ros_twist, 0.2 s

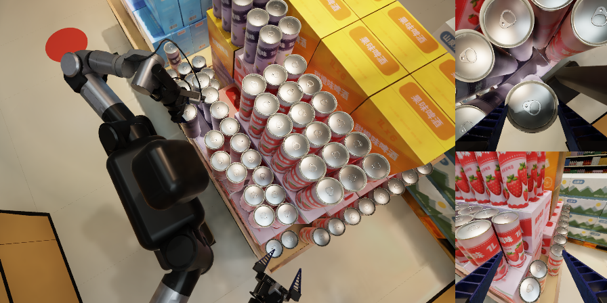R 245 -401 226, 88 40 -24, 42 -91 0, 103. L 208 267 214, 26 -21 -94, -62 -78 0, 78. Camera 132 -195 1145, 14 25 -96, 87 -50 0

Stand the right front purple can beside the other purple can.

right_twist: {linear: {x: 0.000, y: 0.000, z: 0.000}, angular: {x: 0.00, y: 0.00, z: 0.00}}
right_gripper: {position: 0.103}
left_twist: {linear: {x: -0.029, y: 0.044, z: -0.001}, angular: {x: -0.02, y: 0.02, z: 0.05}}
left_gripper: {position: 0.066}
